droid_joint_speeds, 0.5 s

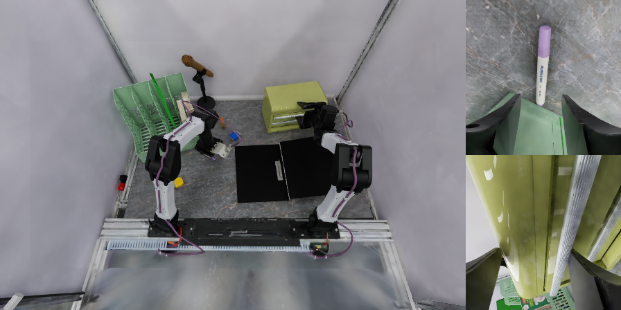R joints -6 105 62 21 -13 85, 527 -281 160, 92 14 -35, -35 -4 -94, 71. L joints -22 117 92 -66 4 99, 369 178 54, -5 -7 -100, -86 51 0, 41. Camera -165 7 948, 49 3 -87, 1 -100 -3

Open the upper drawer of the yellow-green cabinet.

[-0.01, 0.00, -0.03, 0.20, -0.02, 0.02, 0.00, 0.00, 0.00, 0.00, 0.00, 0.00, 0.00, 0.50]
